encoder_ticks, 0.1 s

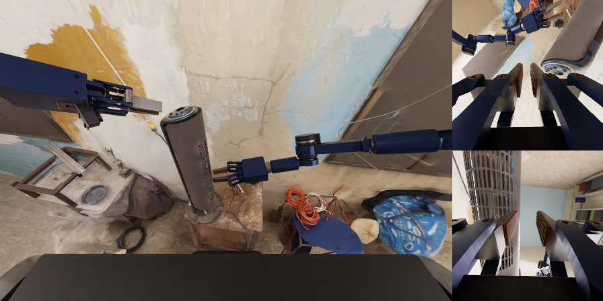R joints -19 49 -94 19 -29 -127, 361 38 387, -4 98 -20, -100 -4 0, 28. L joints -49 -19 -138 53 -54 -45, 309 155 697, 47 -75 -47, 47 66 -59, 12. Torso joints 130. Base. Camera 21 2 858, 71 0 -71, 0 -100 0
1830,2606,984,2268,1717,605,28,1493,1831,477,2649,1430,1537,12,130,0,0,2048

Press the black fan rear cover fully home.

1855,2538,915,2264,1723,635,30,1493,1831,477,2649,1430,1537,14,130,0,0,2048
